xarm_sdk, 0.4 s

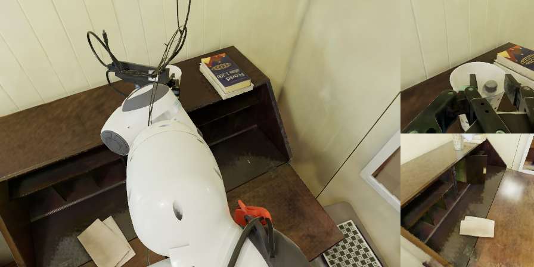R 778 -193 385, 76 -61 -24, -62 -78 0, 40. Camera 148 -2 897, 57 -28 -77, -44 -90 0
arm.set_servo_cartesian([778.3, -193.2, 385.2, -179.4, -76.0, -39.2])
arm.set_gripper_position(382)

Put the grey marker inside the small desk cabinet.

arm.set_servo_cartesian([780.1, -193.9, 383.1, -173.5, -75.7, -43.6])
arm.set_gripper_position(383)
